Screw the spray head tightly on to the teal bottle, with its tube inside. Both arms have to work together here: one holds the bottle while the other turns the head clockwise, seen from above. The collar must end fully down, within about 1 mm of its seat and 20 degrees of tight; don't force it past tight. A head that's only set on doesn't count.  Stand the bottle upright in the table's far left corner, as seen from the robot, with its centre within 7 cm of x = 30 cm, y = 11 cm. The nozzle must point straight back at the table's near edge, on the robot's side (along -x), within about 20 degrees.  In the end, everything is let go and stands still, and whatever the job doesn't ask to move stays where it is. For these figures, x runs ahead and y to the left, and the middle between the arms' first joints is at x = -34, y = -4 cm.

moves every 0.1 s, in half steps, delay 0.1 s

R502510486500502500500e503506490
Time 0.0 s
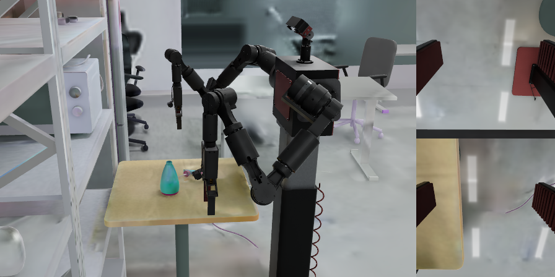C520 R461685801502600501488499599087e503653829 L501681577499600498486502599085e543653557

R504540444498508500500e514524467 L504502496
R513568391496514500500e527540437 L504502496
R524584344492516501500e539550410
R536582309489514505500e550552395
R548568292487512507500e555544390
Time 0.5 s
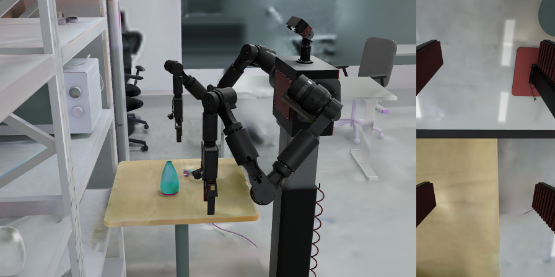C520 R465700772499600497502503600087e509660816 L501681577499600498486502599085e543653557

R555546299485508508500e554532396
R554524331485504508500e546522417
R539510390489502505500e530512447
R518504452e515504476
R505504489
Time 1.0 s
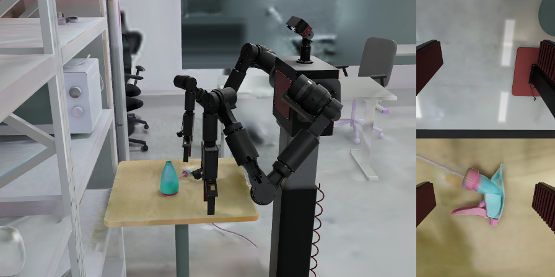C520 R474706737494599488506513599087e517666798 L501681577499600498486502599085e543653557

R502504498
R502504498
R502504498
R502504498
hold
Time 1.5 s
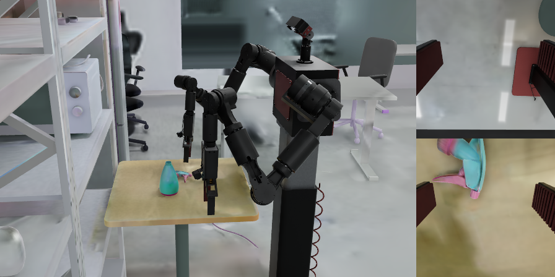C520 R474706737493599488506513599087e519666795 L501681577499600498486502599085e543653557

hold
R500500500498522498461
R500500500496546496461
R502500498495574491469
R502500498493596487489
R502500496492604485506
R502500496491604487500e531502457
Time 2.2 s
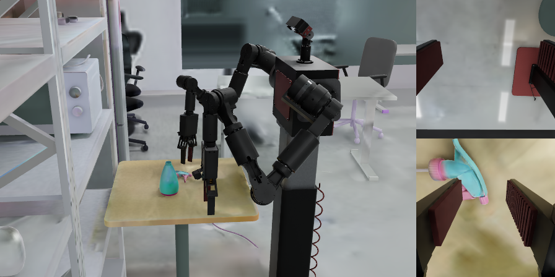C520 R473706738493599488572513568046e526668787 L501681577499600498486502599085e543653557

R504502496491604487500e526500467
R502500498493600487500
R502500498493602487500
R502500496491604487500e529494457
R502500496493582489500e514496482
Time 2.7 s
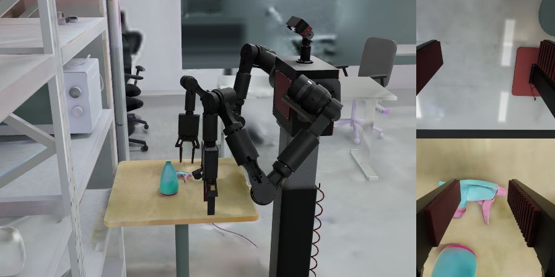C520 R474706737493599488597503475046e534667775 L501681577499600498486502599085e543653557

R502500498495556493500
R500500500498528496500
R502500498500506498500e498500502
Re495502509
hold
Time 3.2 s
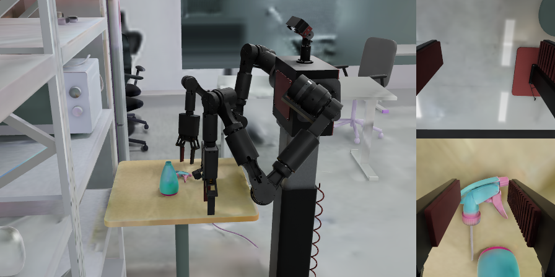C520 R474706737493599488588500452046e535667772 L501681577499600498486502599085e543653557

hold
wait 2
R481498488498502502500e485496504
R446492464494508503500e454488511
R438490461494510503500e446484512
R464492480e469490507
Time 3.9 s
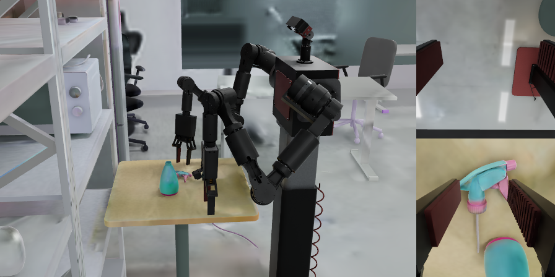C520 R466705732491598485585500447046e531666774 L501681577499600498486502599085e543653557

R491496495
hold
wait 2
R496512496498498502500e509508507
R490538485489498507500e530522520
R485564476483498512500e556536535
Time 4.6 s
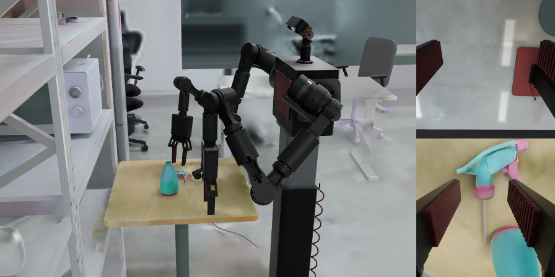C520 R464708730489598482585500448046e531666776 L501681577499600498486502599085e543653557

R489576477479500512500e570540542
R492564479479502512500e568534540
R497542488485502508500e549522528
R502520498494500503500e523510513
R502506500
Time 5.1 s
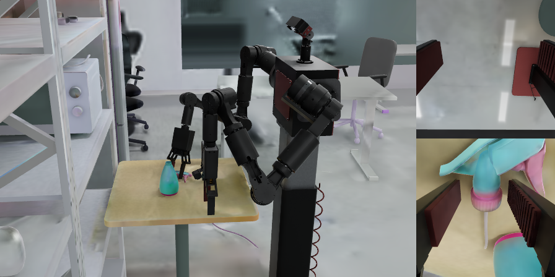C520 R461720725480593468586500448046e543673784 L501681577499600498486502599085e543653557

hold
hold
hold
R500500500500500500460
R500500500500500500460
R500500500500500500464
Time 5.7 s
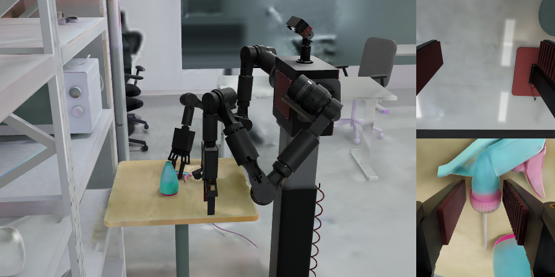C520 R461720725480593468586501448029e543673784 L501681577499600498486502599085e543653557

R500500500500500500472
R500500500500500500472
R500500500500500500472
R498482504500500498490
R493466507498498496490
R492440503493492491490e428488528
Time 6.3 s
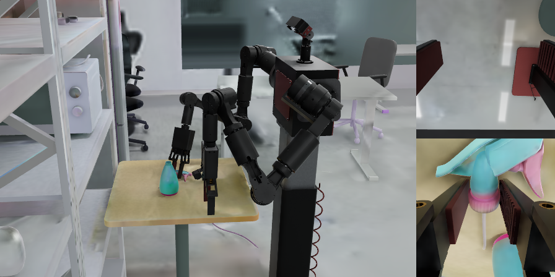C520 R461717725482593467586498449029e539672784 L501681577499600498486502599085e543653557

R494420499487488488490e411482536
R493406495479482492490
R493400487471482491490
R495400477468484494490
R495400471466486498490e459482507
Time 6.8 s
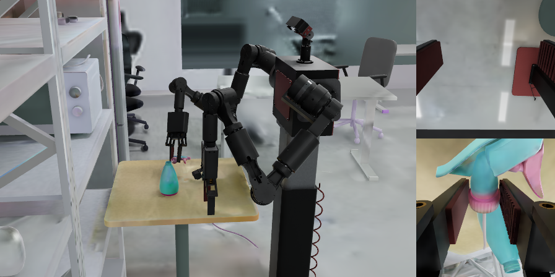C520 R461694723496585448592482464029e524668787 L501681577499600498486502599085e543653557

R494402463466488502490e469486507
R493402459465488504490
R492404449465490506490
R490406443467492506490
R491410435467492504490
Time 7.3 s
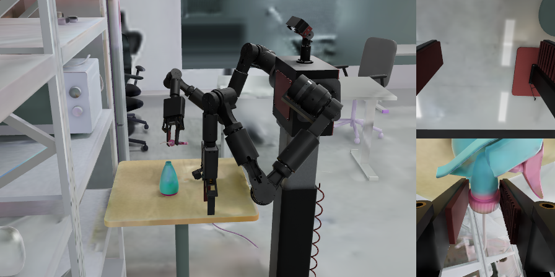C520 R460670711500566425595477480029e518664784 L501681577499600498486502599085e543653557

R490414428468492502490e486484482
R490426430470490501490e485486488
R493436435474488501490
R494452449478492499490
R492464461482494500490
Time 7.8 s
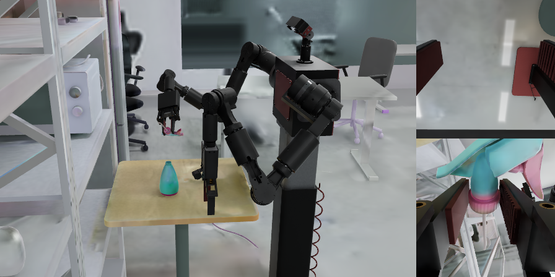C520 R457652695506545411597475494029e515660780 L501681577499600498486502599085e543653557

R497482477490488519490e492502519
R499492492495482540490e490508537
R502502502496470566490
R500502502494462586490
R500502502494460590490
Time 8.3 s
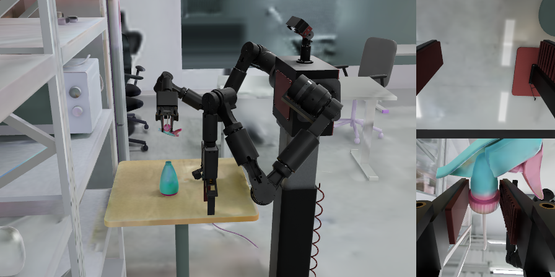C520 R457650692507541409596522518029e513661785 L501681577499600498486502599085e543653557

R502504502494460588490
R500502502494460588490
R500502502494460588490
R500502502494460588490
R500502502494460590490
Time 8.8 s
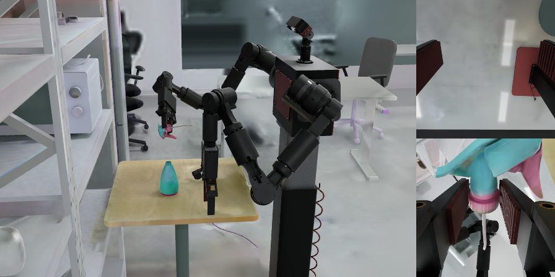C520 R457650692507541409533585541029e510661796 L501681577499600498486502599085e543653557

R500502502494460590490
R500502502494460588490
R500502500494460588490
R500502500494460588490
R500502502494460588490
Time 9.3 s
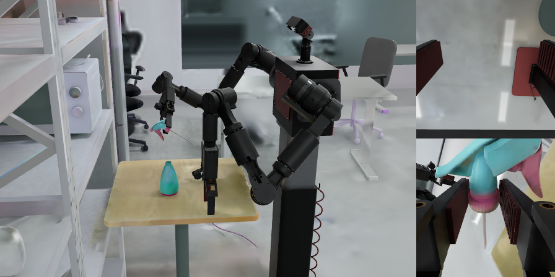C520 R457650692507541409442576530029e507660804 L501681577499600498486502599085e543653557

R500502502492460588490
R500502502492460588490
R500502500494462588490
R500500500496470570490
R502502502496478550490
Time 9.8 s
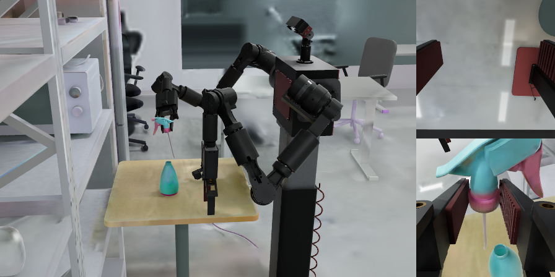C520 R457650692507541409401510497029e506659809 L501681577499600498486502599085e543653557

R500500502497488524490
hold
hold
hold
hold
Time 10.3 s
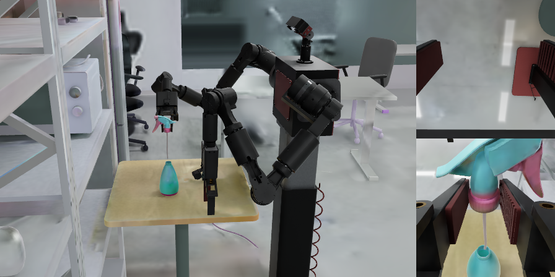C520 R457650692508541409400500491029e505658811 L501681577499600498486502599085e543653557

R500502498
R502504498
R502506500
hold
R500504500
R500506500
R502506498
R502504498
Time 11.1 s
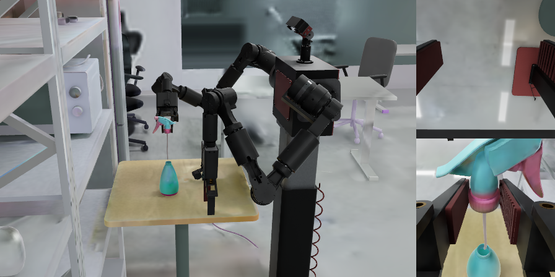C520 R457651692508541409400499491029e506659811 L501681577499600498486502599085e543653557

R500504500
R500506500
R502506500
R502504500
R500504500
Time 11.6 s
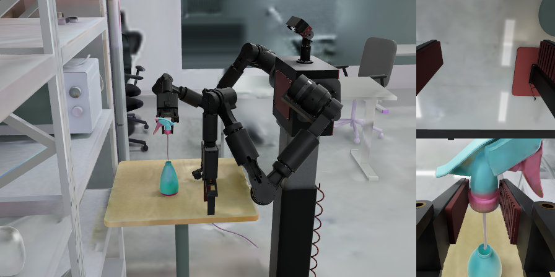C520 R457652692508541409400500491029e506659811 L501681577499600498486502599085e543653557

R500506500
R500506500
R500504500
R500504500
R500506500
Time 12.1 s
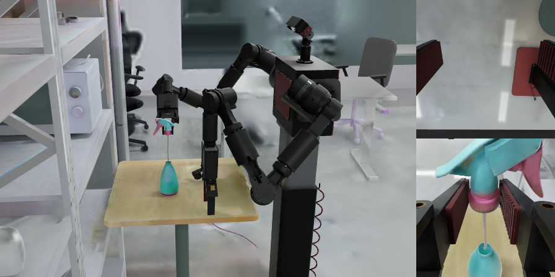C520 R458653692508540409400499491029e507659811 L501681577499600498486502599085e543653557

R500506500
R500504500
R500504500
R500506500
R500506500
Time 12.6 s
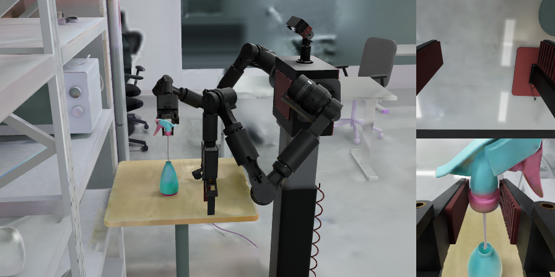C520 R458654692508540409400499491029e507660811 L501681577499600498486502599085e543653557

R500506500
R500504500
R500506500
R500506500
R500506500
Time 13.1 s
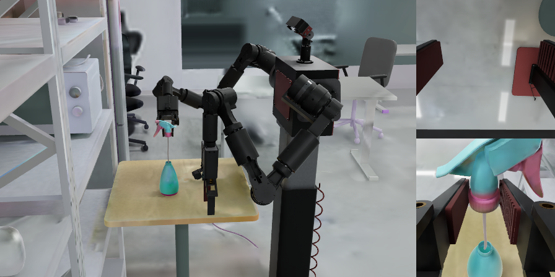C520 R458655692508540409400499491029e508660811 L501681577499600498486502599085e543653557

hold
hold
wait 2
R500506498
R498514498
R498522496
